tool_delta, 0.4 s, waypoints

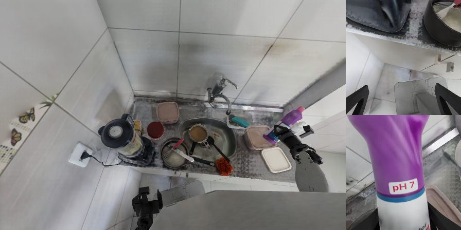R 602 689 297, 6 45 89, 78 54 -33, 54. L -125 778 -19, -8 76 64, 99 -1 13, 89. Base. Head -15 60. Camera 1035, 0 87 49, 100 0 0

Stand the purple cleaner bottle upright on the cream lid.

R450522416518534479460 L500500500500500500500 B500500499 E500501
